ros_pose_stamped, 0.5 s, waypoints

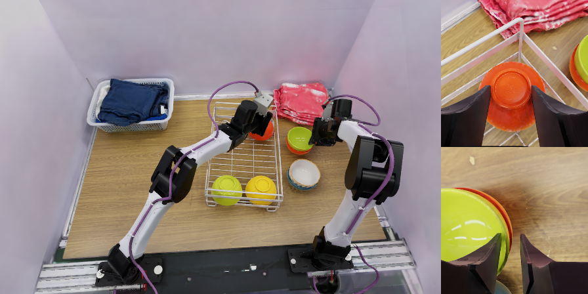R 432 -391 60, 56 3 -83, -16 -98 -14, 24. L 509 -180 116, 68 -64 -35, -69 -73 -1, 51. Camera -134 25 896, 56 -3 -83, -6 -100 0
right_pose: {position: {x: 0.4322, y: -0.3912, z: 0.0602}, orientation: {x: -0.952, y: 0.095, z: -0.287, w: 0.044}}
right_gripper: {position: 0.0236}
left_pose: {position: {x: 0.5087, y: -0.1800, z: 0.1161}, orientation: {x: 0.763, y: -0.305, z: 0.531, w: 0.209}}
left_gripper: {position: 0.0515}

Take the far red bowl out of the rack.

right_pose: {position: {x: 0.4332, y: -0.3924, z: 0.0899}, orientation: {x: -0.949, y: 0.094, z: -0.299, w: 0.043}}
right_gripper: {position: 0.0238}
left_pose: {position: {x: 0.5066, y: -0.1768, z: 0.1209}, orientation: {x: 0.769, y: -0.307, z: 0.522, w: 0.206}}
left_gripper: {position: 0.0103}
